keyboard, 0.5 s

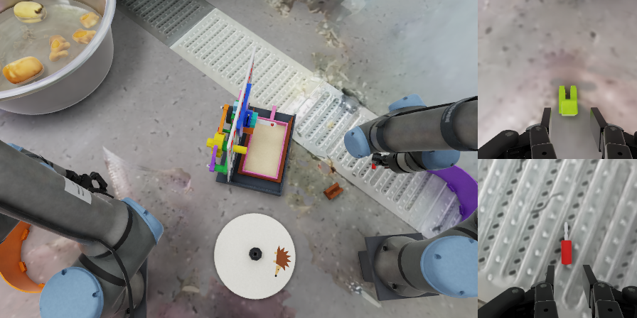R 515 901 315, 8 97 25, 96 0 -30, 28. L -400 931 185, 46 87 -18, -36 0 -93, 39. Camera 973, 3 94 34, 100 -3 0

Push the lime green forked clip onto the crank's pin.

L> d8 f16 s4 x1
